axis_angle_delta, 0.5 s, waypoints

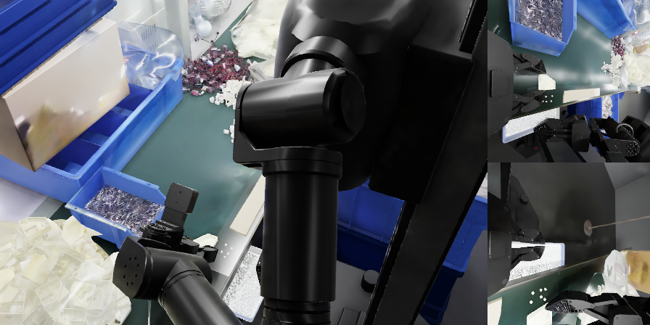R 69 138 -34, 0 77 -64, 100 0 0, 2. L 224 134 17, 0 -68 -73, -100 1 -1, 43. Camera -135 698 948, 29 -64 -71, -91 -41 0

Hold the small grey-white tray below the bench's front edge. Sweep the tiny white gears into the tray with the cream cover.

right position: 0.0 0.0 0.0; rotation: 0.24 -0.44 -0.87 0.1; gripper: 0.0
left position: -4.6 -0.1 -0.2; rotation: 0.27 0.96 -0.04 0.4; gripper: 3.2
